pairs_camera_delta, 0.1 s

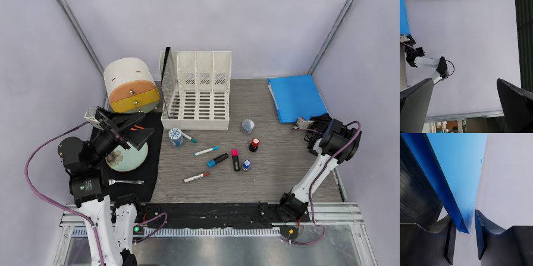R 624 -80 1104, 19 -70 69, 1 -70 -72, 25. L -160 -29 626, 66 -69 28, -7 -44 -90, 87. Camera 963, -3 -50 -87

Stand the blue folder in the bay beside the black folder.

R: position x=+1 y=-3 z=-6 rotation rx=+0.8 ry=+1.0 rz=-0.7 grip=+1 | L: position x=+0 y=+0 z=+0 grip=+1
